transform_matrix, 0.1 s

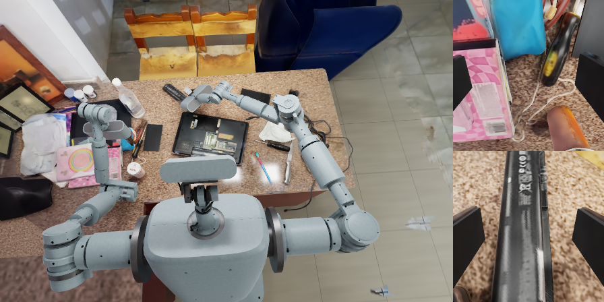R 708 121 45, 50 51 -70, 72 -70 0, 74. L 457 409 94, 1 0 -100, 0 -100 0, 88. Camera 5 -46 1157, 33 -2 -94, -7 -100 0
right matrix: 0.488 0.716 0.499 0.708 0.503 -0.698 0.510 0.121 0.713 0.002 -0.701 0.045; gripper: 0.074
left matrix: 1.000 0.005 0.007 0.457 0.005 -1.000 -0.005 0.409 0.007 0.005 -1.000 0.094; gripper: 0.088

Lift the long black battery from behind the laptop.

right matrix: 0.490 0.716 0.498 0.712 0.501 -0.699 0.511 0.129 0.713 -0.001 -0.701 0.026
left matrix: 1.000 0.005 0.006 0.457 0.005 -1.000 -0.004 0.412 0.006 0.004 -1.000 0.096
